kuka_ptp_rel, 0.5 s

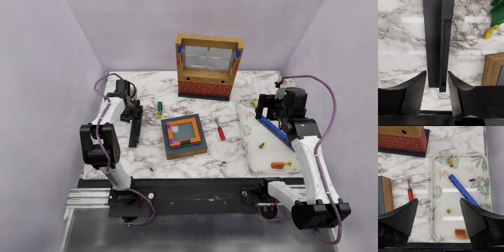R joints 2 58 64 -40 1 0, 300 -298 264, 83 1 -55, 1 -100 1, 83. L joints 2 99 75 -44 0 -1, 367 318 87, 36 1 -93, 4 -100 0, 42. Camera -167 47 949, 50 -1 -87, -2 -100 0

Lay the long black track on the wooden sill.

L: PTP_REL {A1 -0.84, A2 5.15, A3 4.36, A4 -3.64, A5 -0.22, A6 -0.31}
L: GRIP(41.7)
